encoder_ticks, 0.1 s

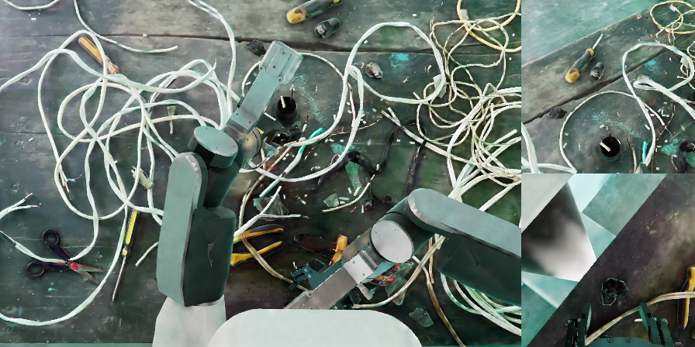R joints 23 47 -60 -126 -14 26 77, 152 -29 58, -29 40 -87, 81 59 0, 60. L joints -2 -10 17 -111 61 68 -63, 444 21 95, 51 -34 -79, -56 -83 -1, 70. Camera 111 50 1085, 23 -1 -97, -2 -100 0
2314,2583,1370,617,1893,2349,2920,60,2021,1929,2244,791,2742,2817,1335,70

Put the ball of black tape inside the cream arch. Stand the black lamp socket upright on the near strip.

2289,2562,1347,627,1866,2377,2883,60,2016,1924,2251,858,2584,2811,1524,70
